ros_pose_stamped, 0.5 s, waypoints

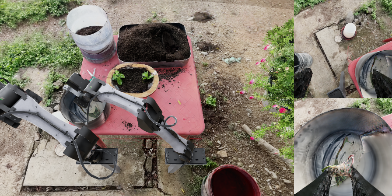R 253 304 169, 23 52 -82, 92 -39 1, 32. L 127 466 312, 24 44 -87, 88 -48 0, 94. Camera -164 -36 962, 47 1 -88, 0 -100 -1
right_pose: {position: {x: 0.2530, y: 0.3039, z: 0.1690}, orientation: {x: -0.794, y: -0.528, z: -0.254, w: 0.160}}
right_gripper: {position: 0.0317}
left_pose: {position: {x: 0.1274, y: 0.4664, z: 0.3122}, orientation: {x: -0.831, y: -0.493, z: -0.221, w: 0.132}}
left_gripper: {position: 0.0940}

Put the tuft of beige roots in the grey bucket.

right_pose: {position: {x: 0.2488, y: 0.3103, z: 0.0478}, orientation: {x: -0.807, y: -0.556, z: -0.166, w: 0.112}}
right_gripper: {position: 0.0308}
left_pose: {position: {x: 0.1271, y: 0.4665, z: 0.3115}, orientation: {x: -0.832, y: -0.493, z: -0.219, w: 0.131}}
